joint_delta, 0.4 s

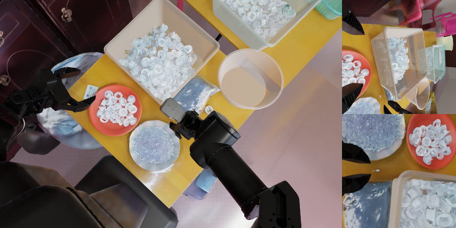R joints -67 -15 109 -80 -42 35 22, 369 62 60, -3 40 -92, 100 10 1, 22. L joints 55 8 27 -135 9 22 -30, 256 338 194, 78 -21 -59, -27 -96 -1, 94. Camera 238 -30 1071, 13 12 -98, 67 -74 0

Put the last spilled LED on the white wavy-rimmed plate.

R506513500532508484515501
